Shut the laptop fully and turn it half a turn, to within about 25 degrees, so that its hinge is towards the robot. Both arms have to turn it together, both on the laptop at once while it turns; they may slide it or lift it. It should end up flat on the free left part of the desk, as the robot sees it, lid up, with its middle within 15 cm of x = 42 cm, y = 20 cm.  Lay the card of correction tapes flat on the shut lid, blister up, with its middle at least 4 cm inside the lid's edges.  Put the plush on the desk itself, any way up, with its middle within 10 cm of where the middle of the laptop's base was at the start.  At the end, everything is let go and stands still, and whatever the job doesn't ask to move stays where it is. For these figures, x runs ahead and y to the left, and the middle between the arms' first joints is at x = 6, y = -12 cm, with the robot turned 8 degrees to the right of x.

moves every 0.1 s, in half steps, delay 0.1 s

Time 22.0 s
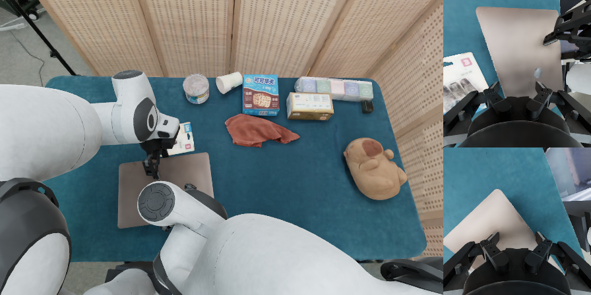C568 R467691275499600509446507416085e534547224 L451689309504591459484460410085e443548249

R441488537506526501500 L469500476485520509500
R451500537504520501500 L472508470486516507500
R459506539506518501500 L474516471486514507500
R471516540506514501500 L479526470488512505500
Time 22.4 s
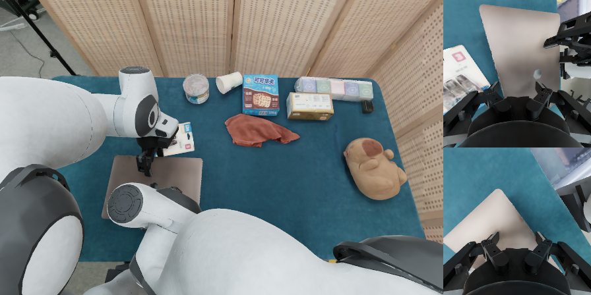C568 R456693275501600509435507424085e528551228 L446691310495590456476456413085e444550253

R479522540506512501500 L481532468488510505500
R494524542506506501500e467520506 L488536468489504503500
R499524543506504500500e467518500 L491536469491502504500
R502518540504504499500 L494530466489500501500
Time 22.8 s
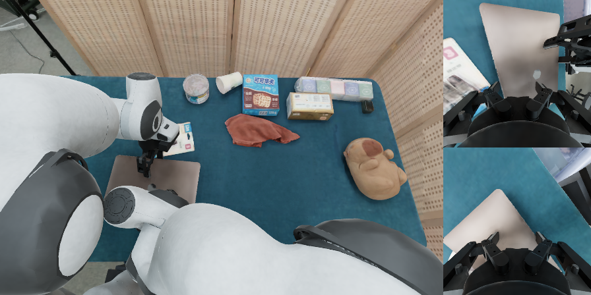C568 R454701275502600509432508427085e522555230 L444698311491589456474455415085e446553258

R500512539 L497526464490500499500
R504506540504502499500 L496518468492500500500
R503502536e484506492 L494514467491500502500
R502498525504500499500e484502482 L496504476493500502500
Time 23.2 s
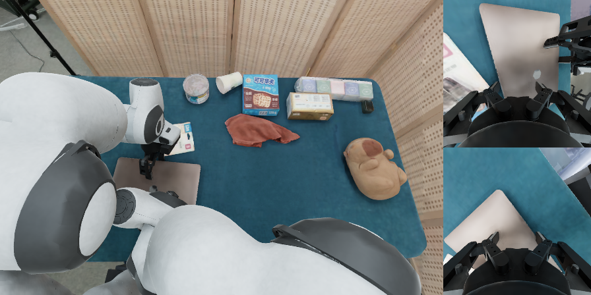C568 R454705275504600508432509427085e518557230 L444702311491589456474455414085e447555260

R500496516 L496502483494500500500
R500498515502498500500 L498502485
R500498508 L499500489
R500498502 L497500495496500501500
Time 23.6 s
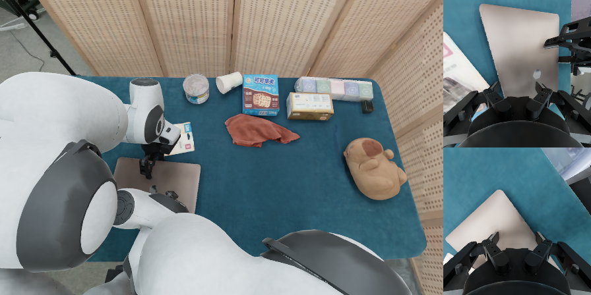C568 R453705275504600509433509426085e516558227 L444702311491589455474455415085e447556261

R499500496e489500479 L498500500
R499500489e486498474 L499500504500500500500
R496500484 L499500510
R498500491 L500500508
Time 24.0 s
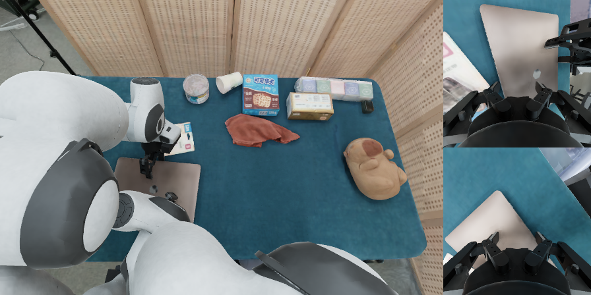C568 R453705273504599509433509426085e514557225 L444702311491589455474454415085e447556261

R503498503 L499500506
hold
hold
hold
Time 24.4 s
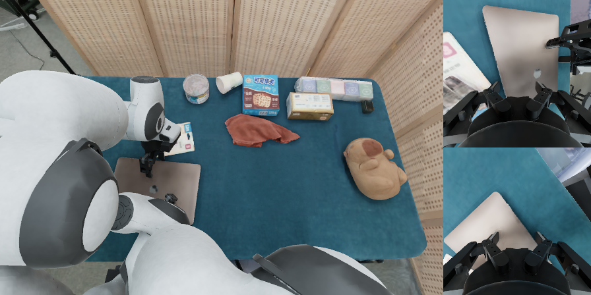C568 R453705273504599509433510426085e514557224 L444702312491589455474454415085e447556261

hold
hold
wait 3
R501484496 L501482504
R501468494 L502464509
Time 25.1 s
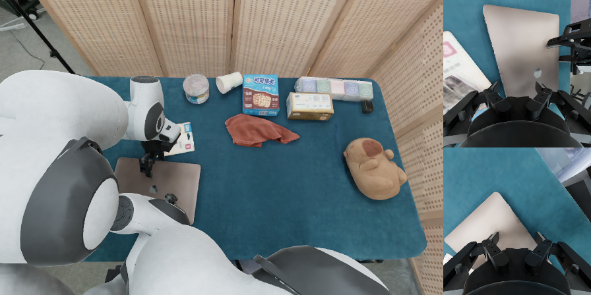C568 R453704273504599510433510426085e516556224 L444702312491589455474454415085e447555260

R516450496498488500500 L508454525508492500500
R529444499496478499500 L512458536516482502500
R546446506494472500500 L516476543522478502500
R549448508494470500500 L518484544523478500500
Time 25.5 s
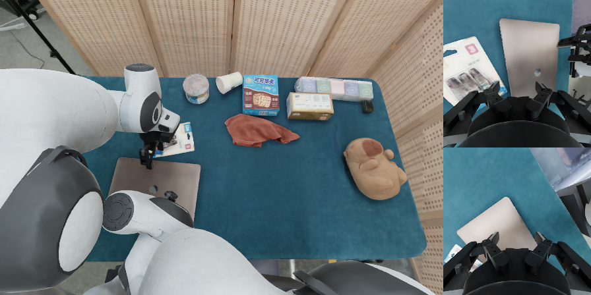C568 R458693273503600509444509417085e524551221 L446693320494593463484463409085e445553257

R536462505494478500500 L515492531516484500500
R534462504494478500500 L514494533516484500500
R536458503494470500500 L518494542520480501500
R538460505496476501500 L515494537518484501500
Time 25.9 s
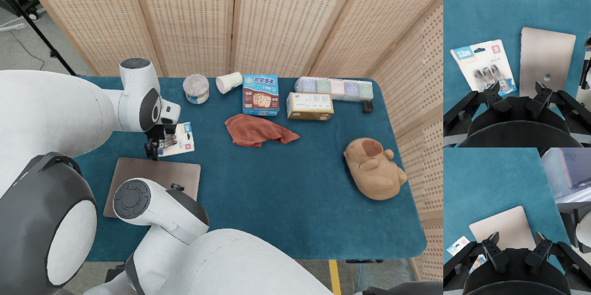C568 R466684275501600505462505408085e534546218 L449692329498597477497477403085e445551255

R536460505496480501500 L512496528515486500500
R528468503494478499500 L511498532516484500500
R530466505494480499500 L512498532516486500500
R523472506496486501500 L511500521510490501500
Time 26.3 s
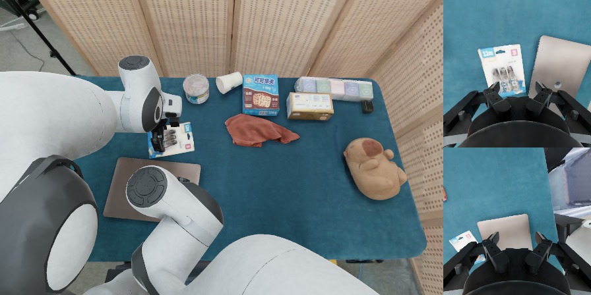C568 R473676276501600503476503403085e542543214 L452691336500599488507488401085e446551255

R511490499498494501500 L509500521508490500500
L505500522508490500500
L507500520510492501500
L507500514508494500500
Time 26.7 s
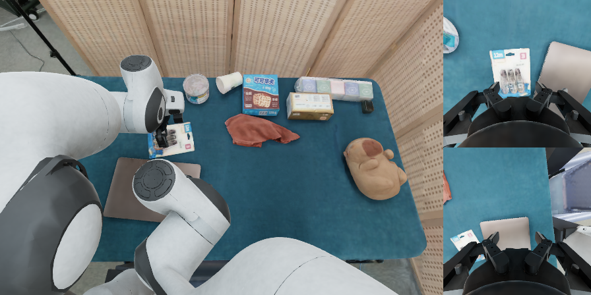C568 R475675276500600502479502402085e545542213 L453691340500600494513494401085e446552255

L505500512506494500500
L505500512506492500500
L504500516506492500500
L505500512506496501500
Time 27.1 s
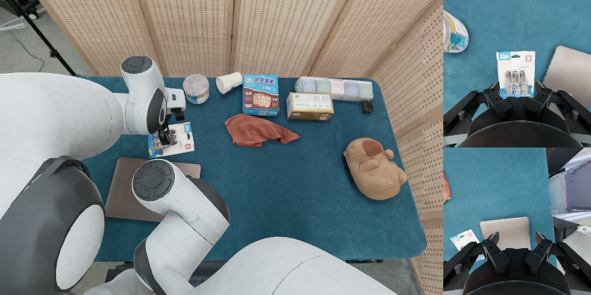C568 R474675276500600502479502402085e545542213 L454690343500600498518498402085e447552255

L503500505
L500500500
hold
hold
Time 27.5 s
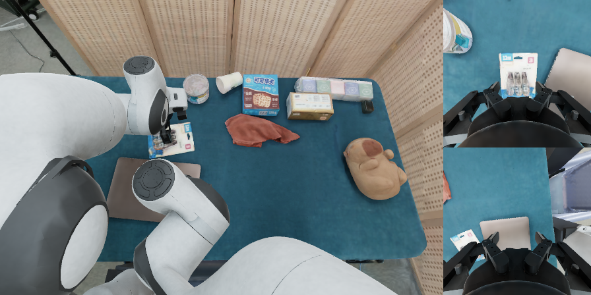C568 R474675276500600502479502402085e545542213 L454691344500600500519500402085e447552255

hold
hold
hold
hold
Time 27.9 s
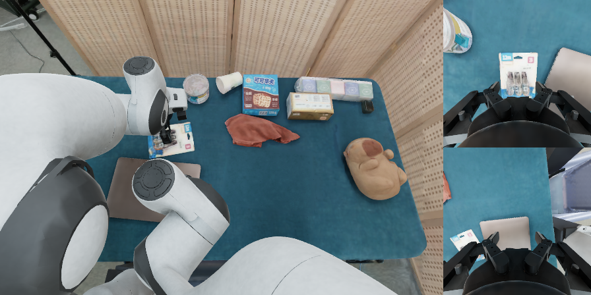C568 R474675276500600502479502402085e546542212 L454690344500600500518500402085e448553257

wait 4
R525498506500498500500 L500528500
R553494511500496500500 L498556500
R573492514500496500500 L500568502
R569490511502496500500 L501554504
R563494512500494500500 L503532505
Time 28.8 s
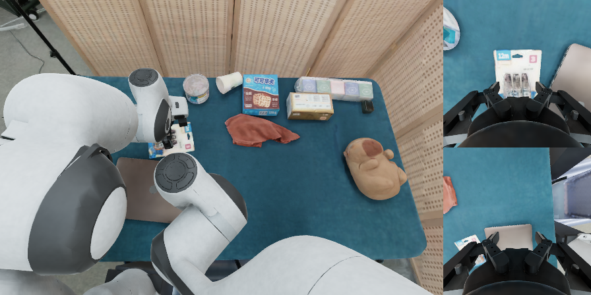C568 R486674279500600502481502402085e551541210 L454702343499600500519500402085e450557262

R565496512 L501530502
R566494515500496500500 L501528502
R565492510 L503520505
R564492510500496500500 L503506505499500498460
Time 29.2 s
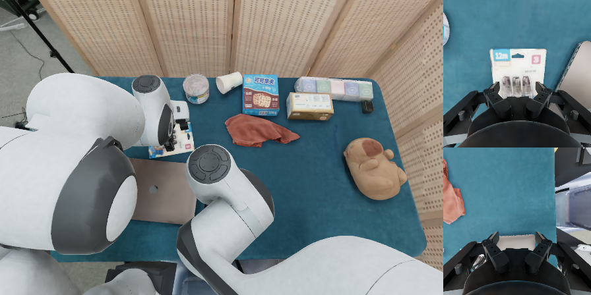C568 R499673282500600501484501401085e558540207 L454707343499600500519500402085e451559265

R565494510500494500500 L501502502499500498460
R565494512 L500502500499500498460
R565494510500496500500 L502502500500500500460
R565494510500494500500 L502498500500500500460
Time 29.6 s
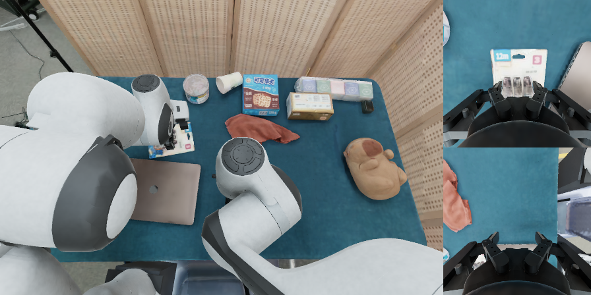C568 R513672285500600501487501401085e564540204 L454706344500600500519500402071e451560265

R565494510500494500500 L502494500500500500460
R563494512 L500484500500500500460
R564494510500496500500 L500476500
R564494510500494500500 L499454498
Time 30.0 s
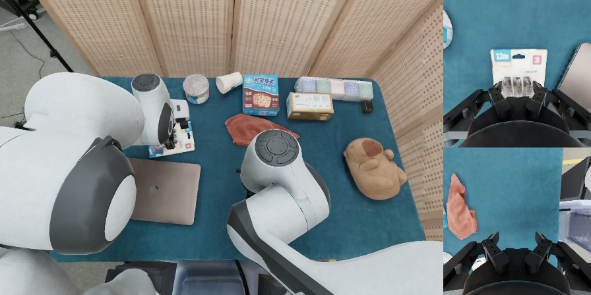C568 R526671288500600501491501400085e568541200 L454704344500600500519500402071e450558263

R565494510500494500500e512502478 L500438498
R563494512e507502481 L499456498
R557496510500496500500 L499486498
R532496502 L497512497
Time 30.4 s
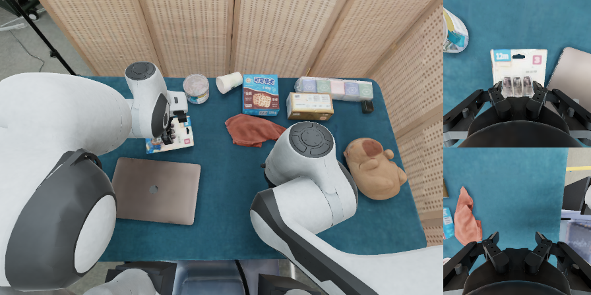C568 R539670291499600501494501400085e570541198 L454696344500600499519499402071e448554258

R528496503 L500506502
R528496503500498498500 L501496502
R532498504
R524498502500498500500
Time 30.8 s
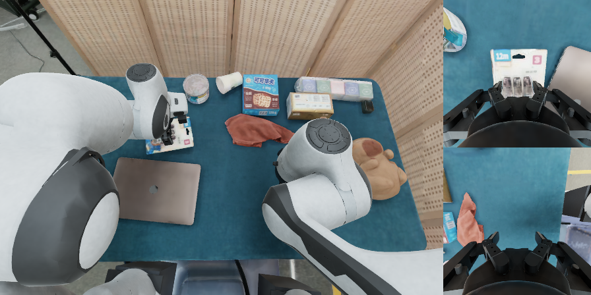C568 R545669292500600501495501400085e572541197 L454696344500600500519500402071e449554259

R516498502
R516498502
R516496502500498500500
R514498502
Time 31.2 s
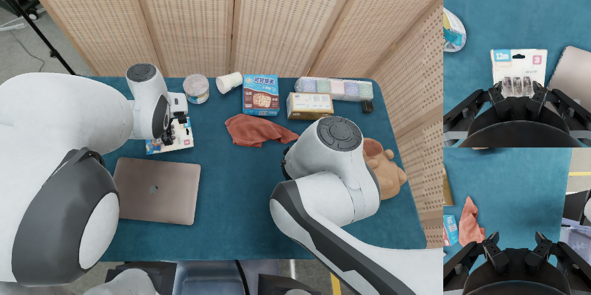C568 R548669293500600501496501400085e572541196 L454696344500600500519500402071e449554259

R514498502
R513498499
R509498498
hold
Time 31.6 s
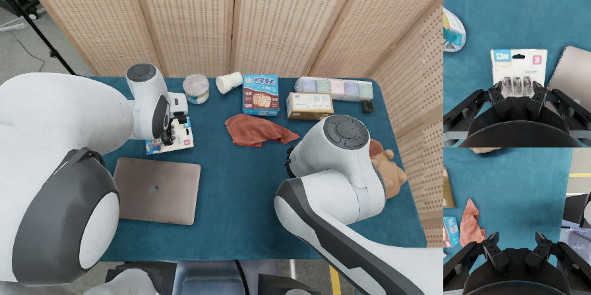C568 R550669293500600501496501400085e573541196 L454696344500600500519500402071e449554259

hold
hold
R526498504500496500500 L496500484
R553496509 L494502467
R571494514500496500500 L490500444
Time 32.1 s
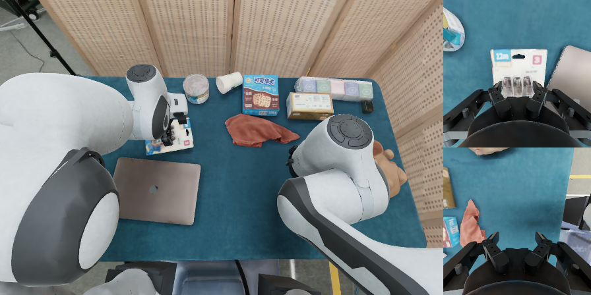C568 R556668294499600501498501400085e573542196 L454697341500600499519499402071e448553257

R564494514500494498500 L486498433
R558496515498494500500 L485498430
R563498514498496500500 L484500432
R566496515500496500500 L486500433
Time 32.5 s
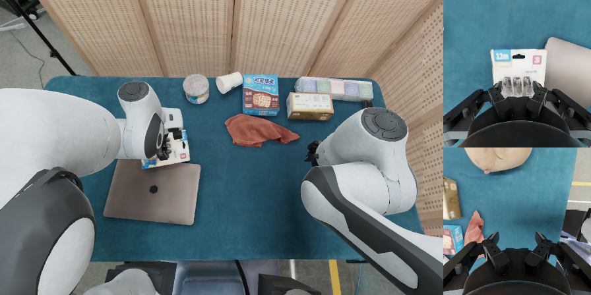C568 R569667297500600500501500400085e574542196 L451697327500600499519499402071e445549251

R561496513500494500500 L486500433
R561496513 L486500433
R564498516498496500500 L486500433
R562496516500494500500 L486500433
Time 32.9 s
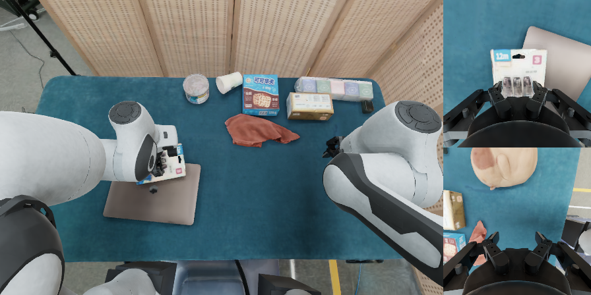C568 R583666300500600501505501400085e575542198 L448698314500600499519499402071e441546243

R563496514 L486500433
R563496514500496500500 L488504435
R562498516498494500500 L489508437
R560498517 L493518461
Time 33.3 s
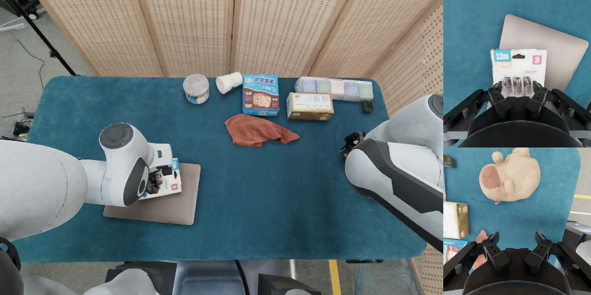C568 R598665303500600500509500400085e574542203 L445699299500600499519499402071e439544239

R560496517498496500500 L496522483
R560496515500494500500 L498520500
R560496515 L502516500
R560498515500496502500 L502506500
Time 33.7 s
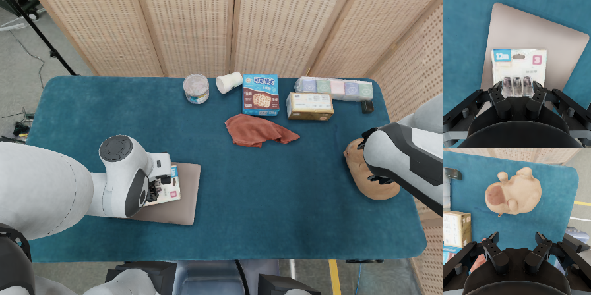C568 R611664305501600500512500401085e572542210 L445702298500600500519500402071e440544240

R556498516
R534498513
R525498508500496500500
R525498506
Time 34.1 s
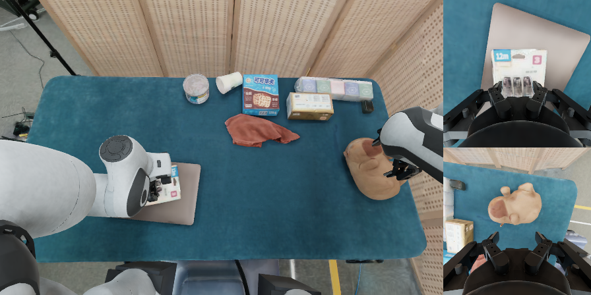C568 R617663307500600500514500401085e570542216 L445702298500600500519500402071e440544241

R531498508
R523500508
R513502505498498500500
R516500504
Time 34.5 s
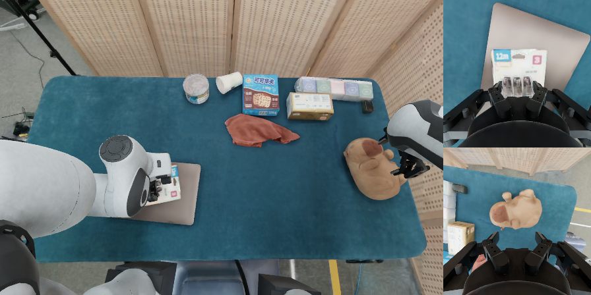C568 R623663308501600500515500401085e568543219 L445702298500600500519500402071e440544241

R516498504
R513498505
R514500503
R514500503500498500500
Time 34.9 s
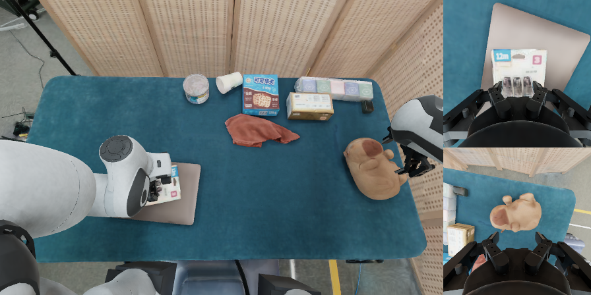C568 R626663309501600500516500401085e567543222 L445702298500600500519500402071e440544241

R508500502
hold
hold
hold
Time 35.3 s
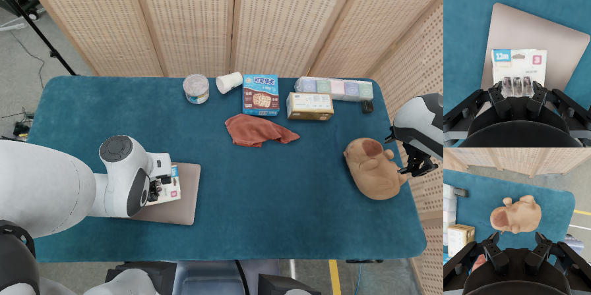C568 R627663309501600500516500401085e567544224 L445702298500600500519500402071e440544241

R524506504499500504500 L500502498500500500514
R549510508498500508500 L500502498500500500514
R569512511498500508500 L500498498500500500514
R563510514500500508500 L500494500500500500509
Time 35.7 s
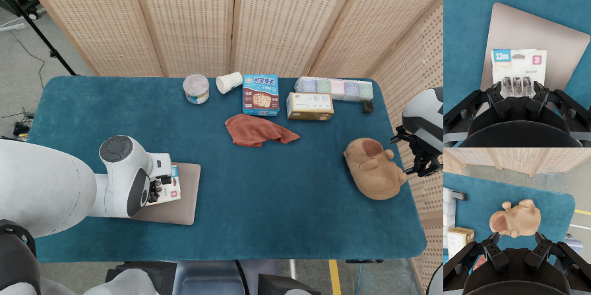C568 R635665310497600499516499401085e566547232 L445703298500600500519500402084e439544239

R557506512500500508500 L500474500
R562506508500500508500 L500458500
R553508509498500508500 L502438509
R543508511499500506500 L500432516
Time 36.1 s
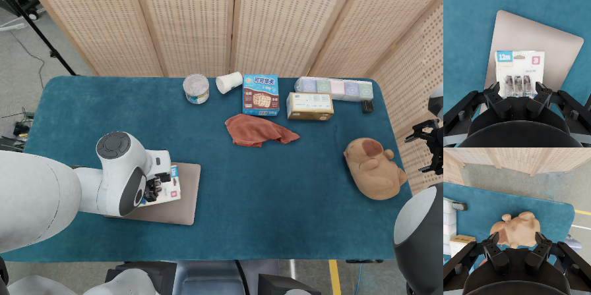C568 R647666312491600498516500401085e568553244 L445695299500600500519500402085e435542233

R539506510499500506500 L500432523
R539506508 L500432523
R542508505500500506500 L502434523
R540510506500500506500 L502432523
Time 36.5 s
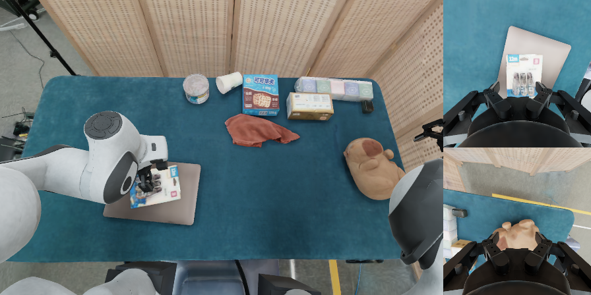C568 R655668313488599498516500401085e572558250 L446681305500600500519500402085e429541221

R525506506 L500456515
R521512505499500504500 L500458515
R521518505 L501450519
R534526504499500506500 L503428528
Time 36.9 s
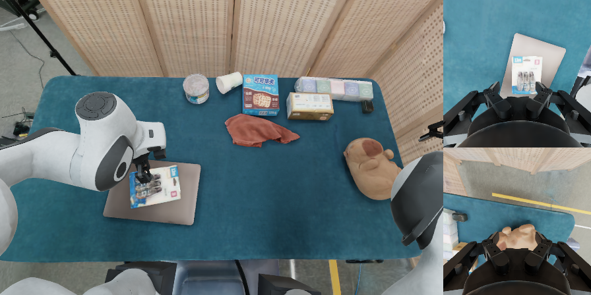C568 R660671314485599497516500401085e577563254 L446671309500600500519500402085e427540215

R524518502 L500450515
R513520505 L501460513
R507526506 L502452517
R514540503 L503428528
